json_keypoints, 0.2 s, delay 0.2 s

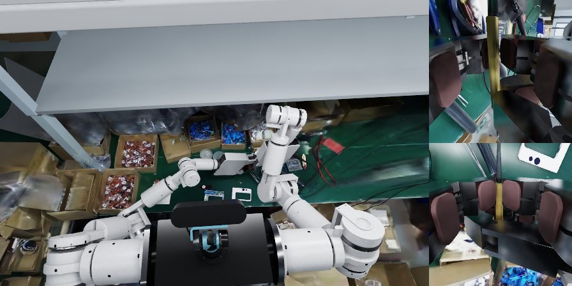R 420 -261 101, -2 18 -98, -11 98 18, 15. L 472 -296 82, 13 -90 -41, 3 -41 91, 16. Camera -101 -11 1277, 52 -2 -86, -6 -100 -2
{"right": {"points": [422.8, -282.6, 218.6, 422.0, -278.3, 97.4, 418.2, -244.0, 103.7]}, "left": {"points": [455.6, -187.4, 131.1, 472.2, -303.1, 98.6, 471.2, -288.2, 65.4]}}

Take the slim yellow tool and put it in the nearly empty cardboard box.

{"right": {"points": [422.7, -282.7, 218.5, 421.9, -278.1, 97.3, 418.2, -244.3, 103.6]}, "left": {"points": [449.6, -178.2, 136.2, 466.1, -293.7, 102.9, 464.7, -278.7, 70.0]}}
